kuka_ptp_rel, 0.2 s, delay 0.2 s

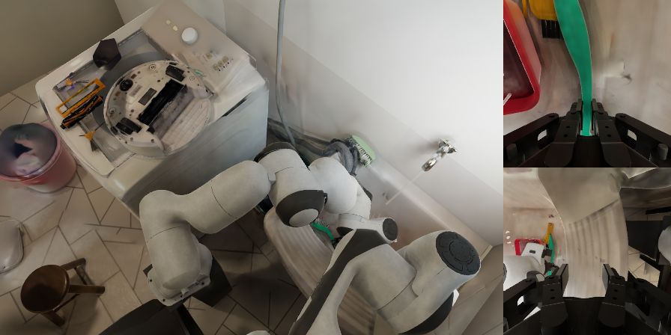R joints -1 -40 2 -154 1 113 44, 327 -207 494, -2 -1 -100, -100 -3 2, 42. L joints -17 58 -15 -99 35 136 -2, 489 -58 54, -12 27 -95, -98 14 17, 9. Camera 28 -81 1300, 30 35 -89, 76 -65 0

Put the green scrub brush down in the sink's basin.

R: PTP_REL {A1 0.00, A2 0.05, A3 0.00, A4 0.00, A5 -0.01, A6 0.00, A7 0.00}
L: PTP_REL {A1 -0.30, A2 -0.02, A3 0.32, A4 0.04, A5 -0.35, A6 0.11, A7 0.20}
L: GRIP(0.0)
